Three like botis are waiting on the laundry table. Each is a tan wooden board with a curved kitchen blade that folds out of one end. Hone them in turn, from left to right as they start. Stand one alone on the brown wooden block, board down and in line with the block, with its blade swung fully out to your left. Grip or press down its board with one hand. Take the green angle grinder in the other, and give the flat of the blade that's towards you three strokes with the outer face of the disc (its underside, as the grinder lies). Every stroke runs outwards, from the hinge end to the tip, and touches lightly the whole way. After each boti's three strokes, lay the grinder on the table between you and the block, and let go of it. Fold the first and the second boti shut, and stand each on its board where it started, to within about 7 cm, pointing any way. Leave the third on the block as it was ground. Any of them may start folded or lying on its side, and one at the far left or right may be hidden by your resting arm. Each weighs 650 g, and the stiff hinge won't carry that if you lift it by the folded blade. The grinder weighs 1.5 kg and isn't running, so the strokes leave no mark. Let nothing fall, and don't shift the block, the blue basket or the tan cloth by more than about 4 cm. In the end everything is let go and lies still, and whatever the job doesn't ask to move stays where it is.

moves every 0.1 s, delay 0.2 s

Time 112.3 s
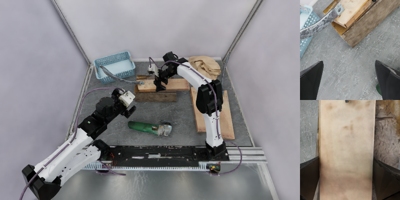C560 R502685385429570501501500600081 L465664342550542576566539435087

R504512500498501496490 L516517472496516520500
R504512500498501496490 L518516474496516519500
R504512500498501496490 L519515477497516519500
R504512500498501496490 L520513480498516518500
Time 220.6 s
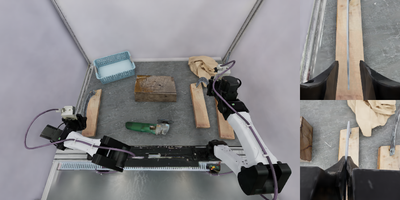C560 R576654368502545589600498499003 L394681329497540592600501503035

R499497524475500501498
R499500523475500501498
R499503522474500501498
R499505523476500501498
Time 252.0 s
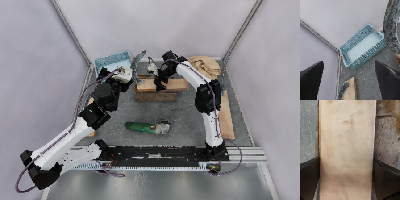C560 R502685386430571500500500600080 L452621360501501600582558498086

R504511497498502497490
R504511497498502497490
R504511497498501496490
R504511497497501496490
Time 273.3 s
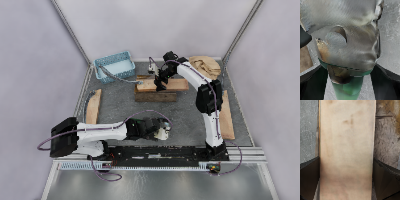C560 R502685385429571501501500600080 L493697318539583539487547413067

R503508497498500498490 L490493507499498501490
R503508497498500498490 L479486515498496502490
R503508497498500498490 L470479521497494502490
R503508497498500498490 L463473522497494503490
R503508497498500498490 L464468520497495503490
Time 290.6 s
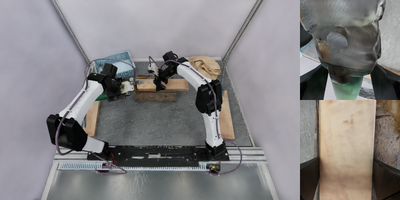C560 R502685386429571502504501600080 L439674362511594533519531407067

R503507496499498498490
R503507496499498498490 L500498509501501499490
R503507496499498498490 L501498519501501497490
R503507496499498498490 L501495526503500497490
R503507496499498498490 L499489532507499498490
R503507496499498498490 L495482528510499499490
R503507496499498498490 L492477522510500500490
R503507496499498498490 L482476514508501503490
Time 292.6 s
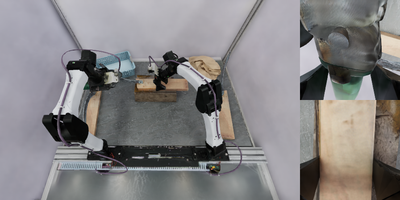C560 R502685386429571503505501600080 L414652370500592539511539408067

R503507494499497498490 L476440504509505504490
R503507494499497498490 L482440508511505503490
R503507494499497498490 L485439511513505503490
R503507494499497498490 L491455499511504503490
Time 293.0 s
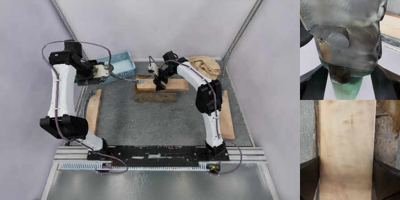C560 R502685387429571503505501600080 L408639370499591542509542410067

R503507494499496498490 L496471487508504502490
R503507494499496498490 L503494477505502501490
R503507494499497498490 L509506468503501501490
R503507494499497498490 L514511463503500501490
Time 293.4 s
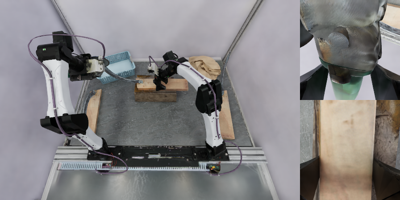C560 R502685387429571503505501600080 L406633369499590544508544411067

R503507494499497498490 L522508469504499500490
R503507494499497498490 L529505481506499500490
R503507494499497498490 L534506491506499499490
R503507494499497498490 L524504499506498499490
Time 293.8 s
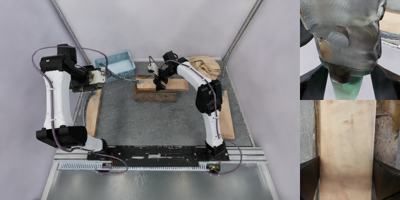C560 R502685387429571503505501600080 L411641355500593537508537407067

R503507494499497498490 L524508499505498498490
R503507494499497498490 L524510498506497499490
R503507494499497498490 L530513495506498499490
R503507494499497498490 L525507494506499499490
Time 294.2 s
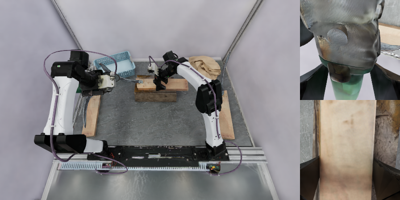C560 R502685387429571503505500600080 L420645354503593537509536407067

R503507494499497498490 L526507494506499498490
R503507494499497498490 L525509495506498498490
R503507494499497498490 L529514494506499499490
R503507494499497498490 L524511494505499499490
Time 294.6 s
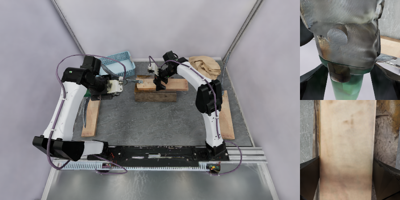C560 R502685387429571503505500600080 L432651350506593537507537407067

R503507494499497498490 L525512494504499498490
R503507494499497498490 L524512495505498498490
R503507494499497498490 L528514494506499499490
R503507494499497498490 L523511494505499499490
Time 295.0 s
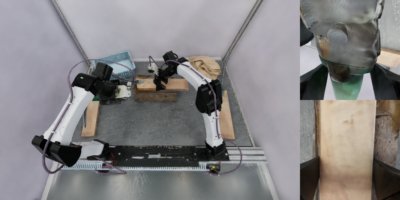C560 R502685387429571503505500600080 L440656348509593536506535407067

R503507494499497498490 L524512492504499498490
R503507494499497498490 L523513493505498498490
R503507494499497498490 L527516492505499499490
R503507494499497498490 L522513493505499499490
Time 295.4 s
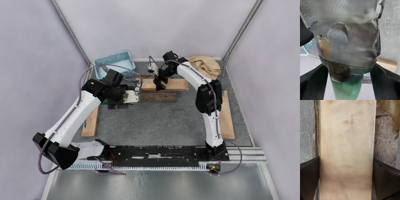C560 R502685387429571503505500600080 L450662344513593535504535406067

R503507494499497498490 L523513492504499499490
R503507494499497498490 L523514494505498498490
R503507494499497498490 L526518492505499499490
R503507494499497498490 L521515493505499499490
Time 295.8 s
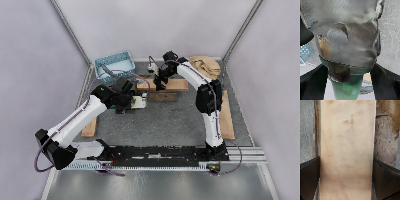C560 R502685387429571503504500600080 L459668340517592535502535406067

R503507494499497498490 L522516492504499499490
R503507494499497498490 L522517494505498499490
R503507494499497498490 L527520493505498499490
R503507494499497498490 L521518495505499500490
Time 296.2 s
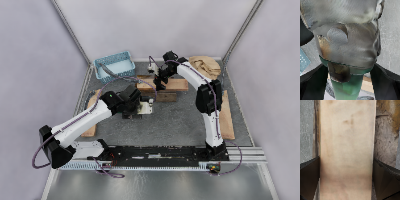C560 R502685387429571503504500600080 L468673335521591534500535406067

R503507494499497498490 L523520494504499500490
R503507494499497498490 L523522495505498500490
R503507494499497498490 L527524493505498500490
R503507494499497498490 L522520495505498501490
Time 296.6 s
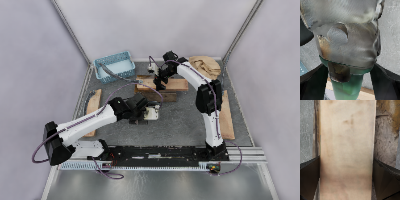C560 R502685387429571503504500600080 L478680330526591534498535407067

R503507494499497498490 L523521494505498500490
R504507494499497498490 L522520495506498499490
R503507494499497498490 L524522494507498499490
R503507494499497498490 L519519495506498500490
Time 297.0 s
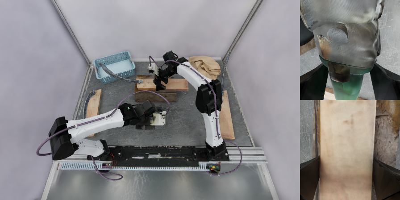C560 R502685387429571503504500600080 L487686325529590532496535406067

R503507494499497498490 L515518495505499501490
R503507494499497498490 L509515497506498502490
R503507494499497498490 L505513498506499503490
R503507494499497498490 L502513498506499504490
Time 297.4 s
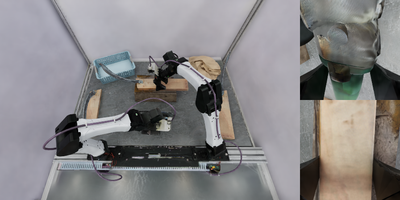C560 R502685387429570503504500600080 L493691320531590531494534406067

R503507494499497498490 L500512499505499505490
R503507494499497498490 L497511501506498505490
R503507494499497498490 L496509502506498505490
R503507494499497498490 L496508503506498504490
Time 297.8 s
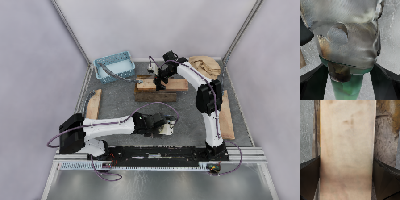C560 R502685387429570503504500600080 L496695317532590530492534406067

R503507494499497498490 L495508503506499504490
R503507494499497498490 L495508503506499505490
R503507494499497498490 L493507504506498505490
R503507494499497498490 L491506505506498505490
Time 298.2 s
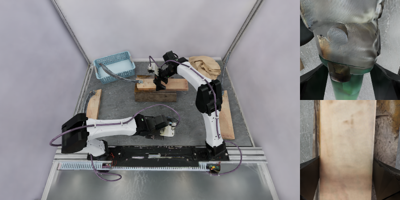C560 R502685387429570503504500600080 L498696316532590529491534406067

R503507494499497498490 L490503506506498505490
R503507494499497498490 L490502507507497505490
R503507494499497498490 L490502507507497505490
R503507494499497498490 L489502507507498505490
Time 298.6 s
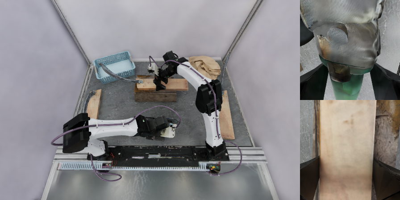C560 R502685387429570503504500600080 L499697315532590529491533406067

R503507494499497498490 L490502507506498505490
R503507494499497498490 L490502507505498504490
R503507494499497498490 L493500506504498503490
R503507494499497498490 L495499504502499502490
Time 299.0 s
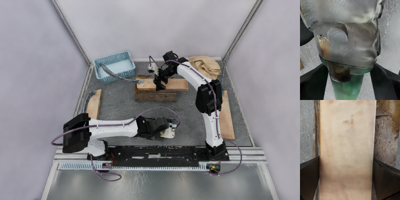C560 R502685387429570503504500600080 L497698316530590533491537407067

R503507494499497498490 L497499502
R503507494499497498490 L498500501
R503507494499497498490
R504507494499497498490
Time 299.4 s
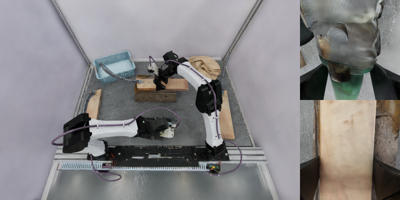C560 R502685387429570503504500600080 L496698317529589535492538408067

R503507494499497497490 L499507500
R503507494499497498490 L499514499498501500490
R503507494499497498490 L499520499497501499490
R503507494499497497490 L500522499497501498490
R503507494499497497490 L503519499497502497490
R503507494499497498490 L506514500497502496490
R503507494499497498490 L500516495494502499490
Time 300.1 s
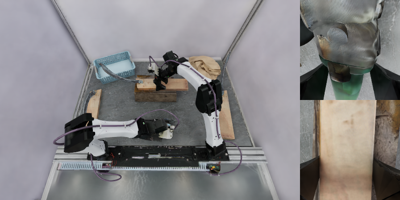C560 R502685387429570503504500600080 L494704317527590534491538408067

R503507494499497497490 L493521489490502503490
R503507494499497497490 L483527482487502507520
R503507494499497497490 L474533475484502512520
R503507494499497497490 L470526474486504511520
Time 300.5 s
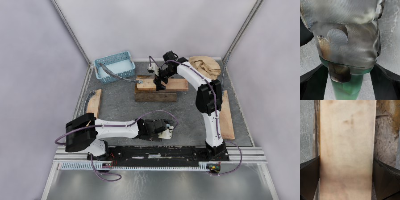C560 R502685387429570503504500600080 L494705317527590534492537408067

R503507494499497498490 L461522470486505512500
R504507494499497498490 L460510472490507509500
R503507494499497497490 L462498474494508505500
R503507494499497497490 L469493478496508503500
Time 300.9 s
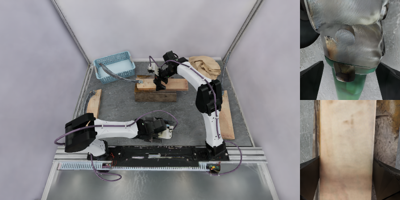C560 R502685387429570503504500600080 L493703318530588537492541409086

R503507494499497497490 L473496481497508504500
R504507494499497497490 L479498486499507504500
R503507494499497498490 L481501488500506504500
R503507494499497498490 L482514483496507507500
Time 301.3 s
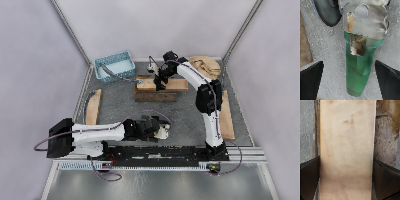C560 R502685387429570503504500600080 L492688319543578546496553415087

R503507494499497497490 L482526479491507510500
R503507494499497497490 L482538477488507513500
R503507494499497497490 L481543476486507515500
R503507494499497497490 L482543476486506514500
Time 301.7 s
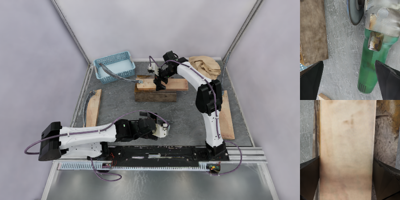C560 R502685387429570503504500600080 L492683321547572551499559419087

R503507494499497498490 L482543476485506514500
R503507494499497497490 L484540476486506513500
R503507494499497497490 L488531479487506510500
R503507494499497497490 L493519483489505506500
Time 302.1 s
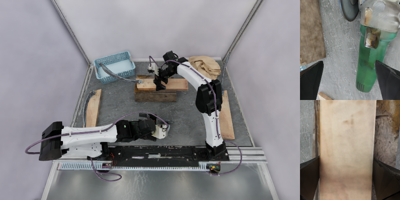C560 R502685387429570503504500600080 L489689319542577548493556417087

R503507494499497497490 L497509487492503502500
R503507494499497497490 L499505491494502501500
R504507494499497497490 L500502495497501500500
R504507494499497497490 L501500498
